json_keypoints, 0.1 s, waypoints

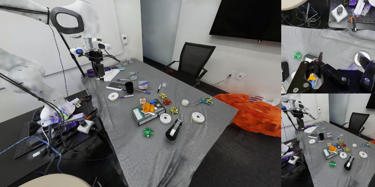R 315 -197 328, -24 -16 -96, -8 99 -14, 88. Camera 272 -723 618, 39 63 -67, 81 -58 -6
{"arm": {"points": [343.5, -178.7, 442.5, 319.1, -250.9, 335.2, 310.5, -144.0, 319.9]}}

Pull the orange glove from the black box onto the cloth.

{"arm": {"points": [375.9, -204.3, 426.4, 351.5, -276.6, 319.0, 342.9, -169.6, 303.7]}}
